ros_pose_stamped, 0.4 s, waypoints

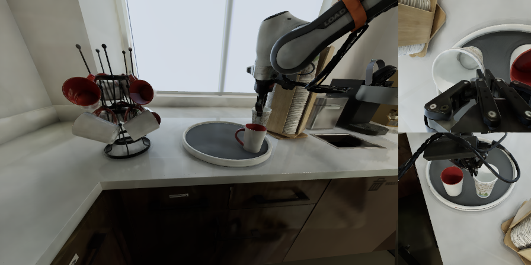R 596 -79 172, 12 -33 -94, -39 85 -35, 6. Camera 268 490 336, 74 -52 -42, -56 -83 3
pose: {position: {x: 0.5956, y: -0.0791, z: 0.1720}, orientation: {x: -0.210, y: 0.961, z: -0.177, w: 0.025}}
gripper: {position: 0.0060}

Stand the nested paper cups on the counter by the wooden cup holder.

pose: {position: {x: 0.4509, y: -0.1509, z: 0.1664}, orientation: {x: -0.208, y: 0.962, z: -0.173, w: 0.034}}
gripper: {position: 0.0067}
